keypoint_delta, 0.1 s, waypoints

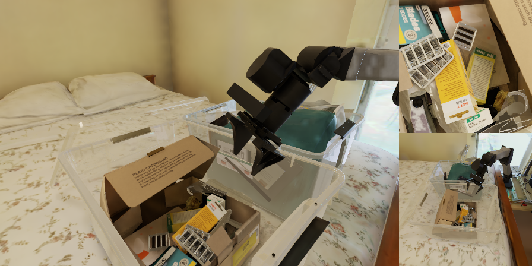R 106 264 426, -60 79 -7, -43 -25 87, 68. Camera 445, -1 41 91, 100 1 0

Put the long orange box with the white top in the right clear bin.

R493513492504502496498499503
